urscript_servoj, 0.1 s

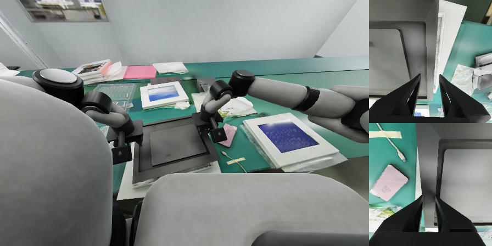R joints -54 47 -55 -128 -23 -40 -94, 356 -25 86, 2 0 -100, -26 97 0, 25. L joints -70 103 -72 -138 -30 -45 -60, 284 244 99, 2 0 -100, -26 97 0, 40. Torso joints 428. Base. Camera 62 60 447, 69 0 -72, 0 -100 0
servoj([-0.9475, 0.8254, -0.9583, -2.2315, -0.3928, -0.7015, -1.6387]) # right
rq_move(184) # right
servoj([-1.2155, 1.7907, -1.2531, -2.4060, -0.5224, -0.7782, -1.0528]) # left
rq_move(142) # left
set_torso([0.428])
set_base([0.000, 0.000, 0.0000])

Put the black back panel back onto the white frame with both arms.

rq_move(234) # right
servoj([-1.1974, 1.7907, -1.2699, -2.4066, -0.5604, -0.7598, -1.0317]) # left
rq_move(139) # left
set_base([0.000, 0.000, -0.0006])
